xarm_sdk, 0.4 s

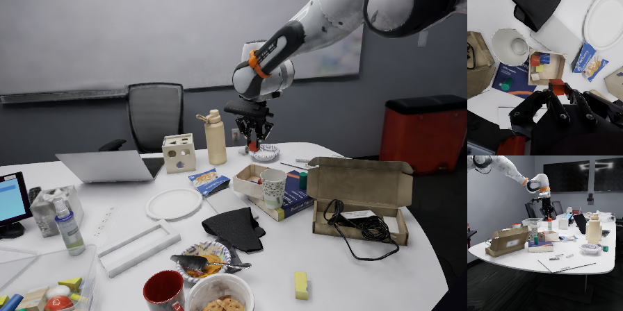R 774 27 225, 15 -3 -99, 89 44 12, 32. Camera 21 593 607, 77 -49 -41, -56 -82 -8
arm.set_servo_cartesian([774.3, 26.9, 225.0, 172.9, 5.0, 115.5])
arm.set_gripper_position(304)

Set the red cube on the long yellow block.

arm.set_servo_cartesian([702.4, 47.8, 229.6, 172.8, 5.3, 118.4])
arm.set_gripper_position(3)
